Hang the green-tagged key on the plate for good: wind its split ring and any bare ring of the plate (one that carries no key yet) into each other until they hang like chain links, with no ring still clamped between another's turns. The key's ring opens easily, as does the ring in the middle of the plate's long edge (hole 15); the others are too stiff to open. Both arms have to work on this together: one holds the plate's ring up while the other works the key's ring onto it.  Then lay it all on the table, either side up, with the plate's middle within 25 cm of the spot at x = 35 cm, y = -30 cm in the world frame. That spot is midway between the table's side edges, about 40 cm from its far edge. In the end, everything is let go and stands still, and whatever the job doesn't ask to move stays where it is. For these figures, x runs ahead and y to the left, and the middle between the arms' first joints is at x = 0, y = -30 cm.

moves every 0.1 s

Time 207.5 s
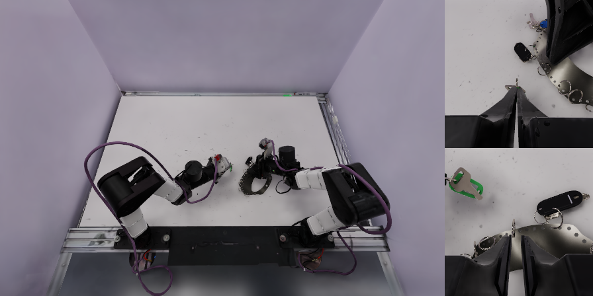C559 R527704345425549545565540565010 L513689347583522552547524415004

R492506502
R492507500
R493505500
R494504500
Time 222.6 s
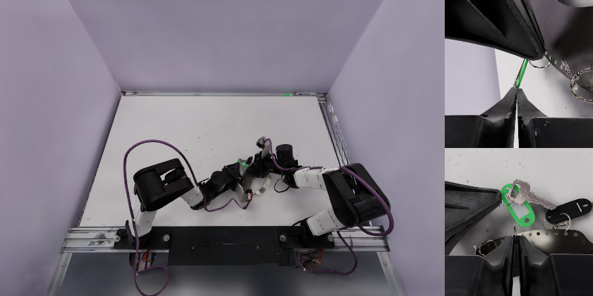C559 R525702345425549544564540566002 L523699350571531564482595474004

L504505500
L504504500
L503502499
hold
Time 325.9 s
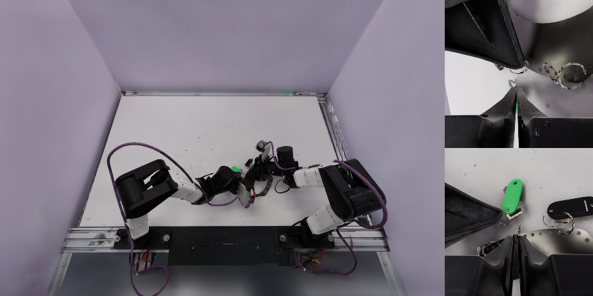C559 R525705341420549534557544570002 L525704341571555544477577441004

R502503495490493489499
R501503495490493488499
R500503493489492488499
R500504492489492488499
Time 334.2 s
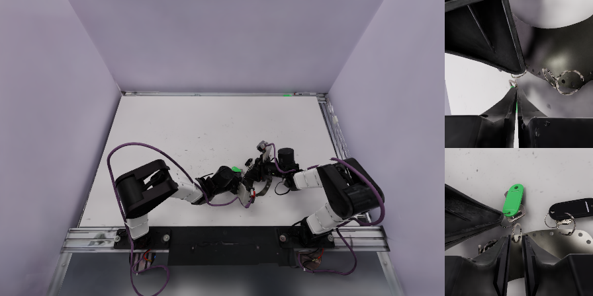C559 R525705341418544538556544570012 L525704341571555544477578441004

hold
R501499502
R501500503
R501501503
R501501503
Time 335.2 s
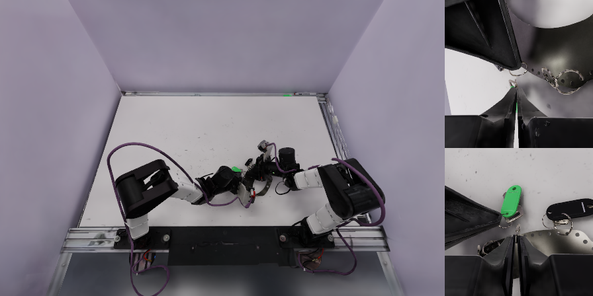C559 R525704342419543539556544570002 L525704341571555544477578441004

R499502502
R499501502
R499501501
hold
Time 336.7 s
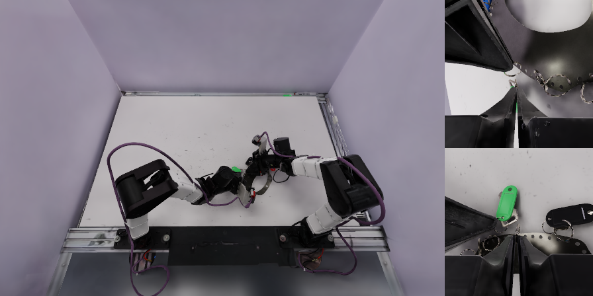C559 R525704344422556527556544571002 L525704341571555544477578441004

R501506492491494489499
R500505493493496492499
R500504493495498495499
R500503493497499497499
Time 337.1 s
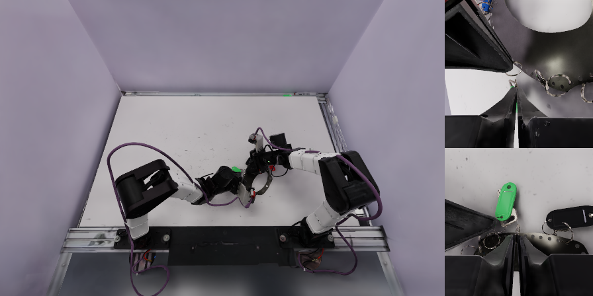C559 R525704344425563520556544571002 L525704341571555544477578441004

R500503494498499498499
R500503494498499498514
R500502494498499498509
R500502494498499498507
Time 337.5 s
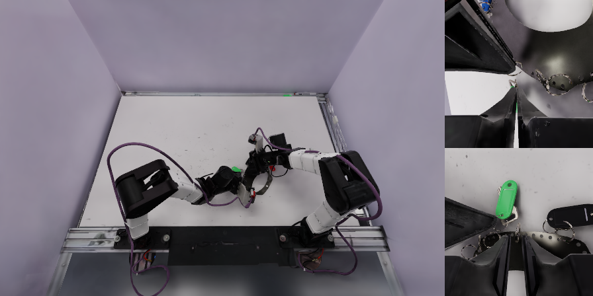C559 R525705343425564519556544571012 L525704341571555544477578441004

R500502496
hold
hold
hold
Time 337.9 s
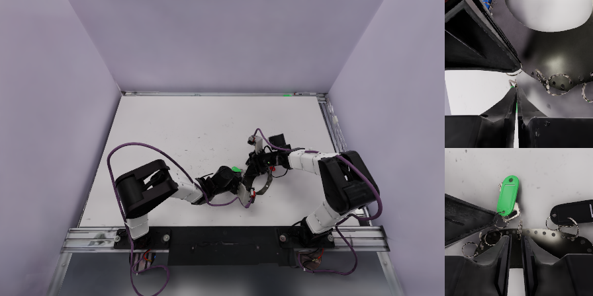C559 R525705342426565518556544570011 L525704341571555544477578441004

R499499501
R499499501
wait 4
R499497504502502502500
R497496506504502504500
R497495508508504508500
R497494507510506511500
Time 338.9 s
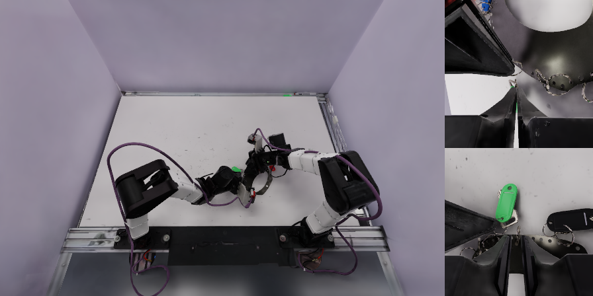C559 R525705344425562522555542572011 L525704341571555544477578441004

R499496502510508514500
R498492501511509516500
R499491502511509516500
R500493500509508514500
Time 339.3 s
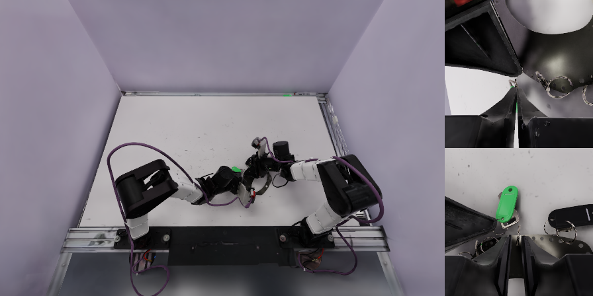C559 R524706343421552532556541572011 L525704341571555544477578441004

R501494500507506511500
R502496498503504508500
R502498497501503506500
R503502494499503505500
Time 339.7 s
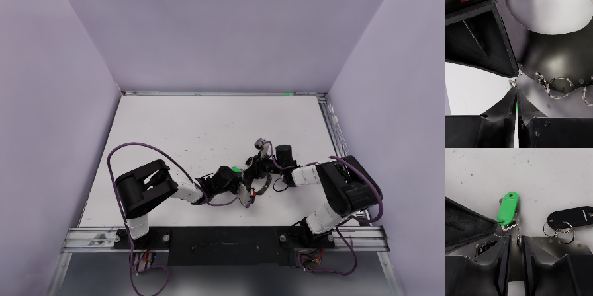C559 R524705344419545538556540572011 L525704341571555544477578441004

R503504492498502504500
R503504493497501503500
R503502495498501503500
R503502495498501502500
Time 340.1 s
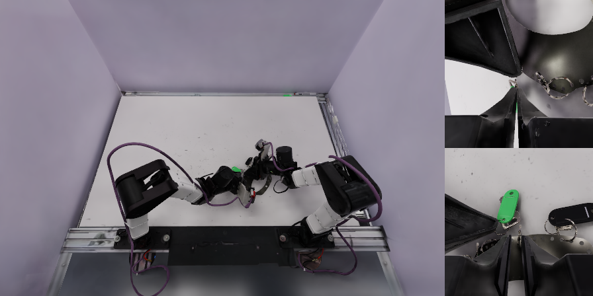C559 R524705343419545538556541572011 L525704341571555544477578441004

R503502495498501502500
R502502494498501502500
R502502495498501502500
R501501496
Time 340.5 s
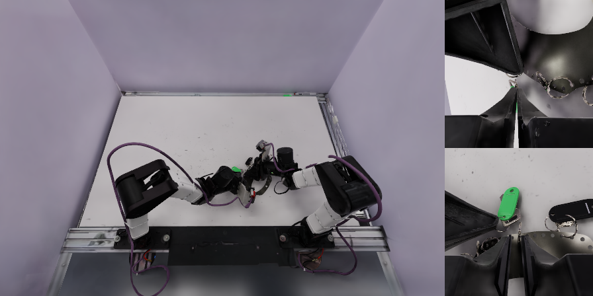C559 R525706343419544538556542571011 L525704341571555544477578441004

R501501498
hold
hold
hold
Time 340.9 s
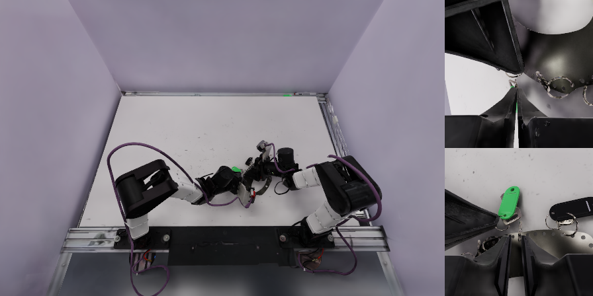C559 R525706342419543538556543571011 L525704341571555544477578441004

hold
R500501501
R500501504
R500501504
R500501505
R500501505
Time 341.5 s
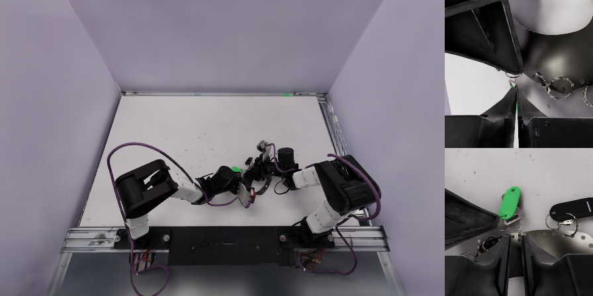C559 R525706342418543538555543571010 L525704341571555544477578441004

R500501505
R500501505
R500501505
R501501505499501499490
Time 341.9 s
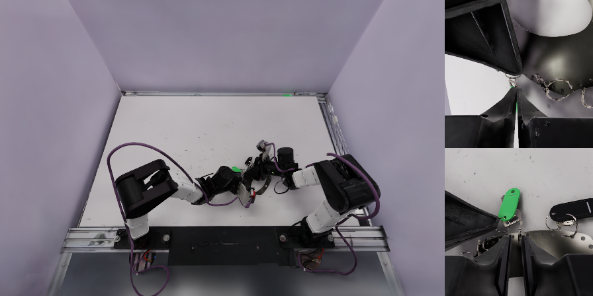C559 R524706343418543538555544571008 L525704341571555544477578441004

R501501503499501499490
R501500503500501499495
hold
R501500502
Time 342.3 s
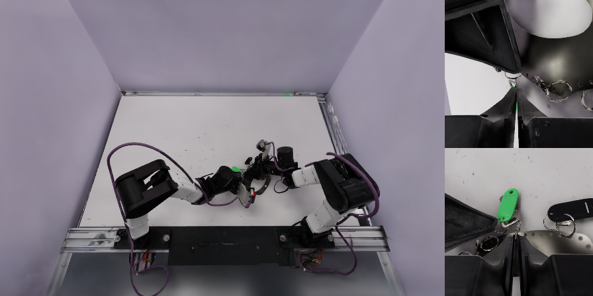C559 R524706343418543537555544571002 L525704341571555544477578441004

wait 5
L500500501
L500500501500501501497
L500501502501501503497
L500502502501501504497
L501502503501502506497
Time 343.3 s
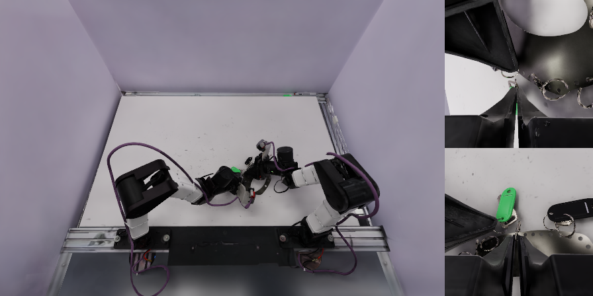C559 R524706343418543537556544571002 L525705340570556544476577441004

L502501505502502507497
L504500506503502508497
L503500507504502508497
L502502506504502509497
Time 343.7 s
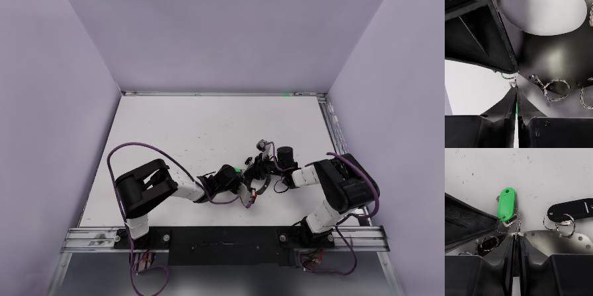C559 R524706343418543537556544571002 L525705341567560543470576442004

L501503506503501509497
L501504505503501508497
L501504504502501506497
L500504503502501505497
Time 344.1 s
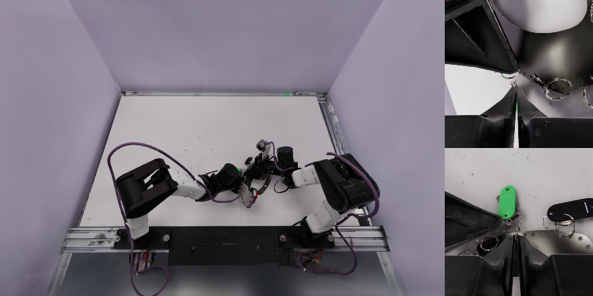C559 R524706343418543538556544570002 L525706342565563543465575444004

L501503503502500504497
L502501504502500503497
L503500504
L502500503
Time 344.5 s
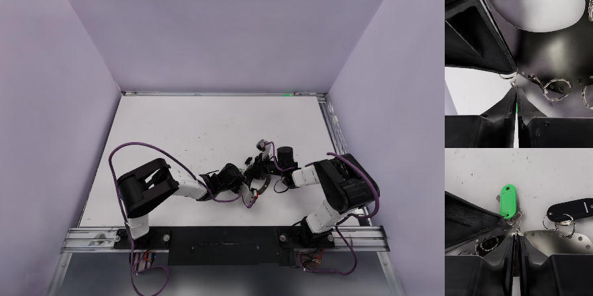C559 R524706344418543538556544570002 L525707342563564544463575445004

hold
hold
hold
hold
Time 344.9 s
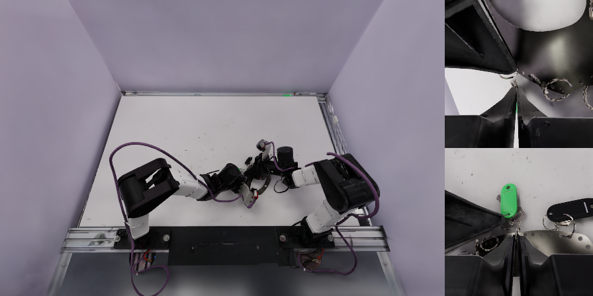C559 R524706344418543538556544570002 L525707342563564544462575445004

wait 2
L500499501
L498499503
L497499505
L496500506
L497500505
L498500505
L499501505
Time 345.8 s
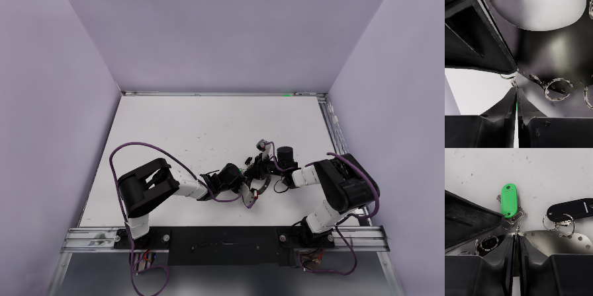C559 R524706344418544538556544570002 L525707343563564544462575446004

L500501504
L501501502
L502500500
L503500499
L503500499
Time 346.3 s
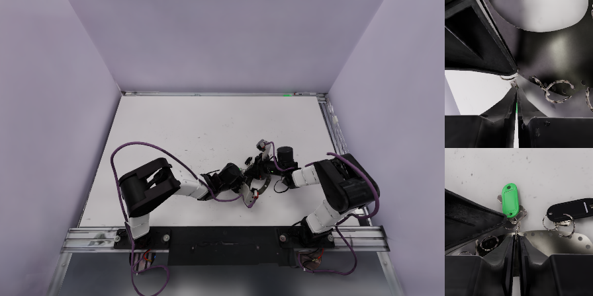C559 R524706344418544538556544570002 L525707343562564544461575446004

L502500500
L501500500
hold
hold
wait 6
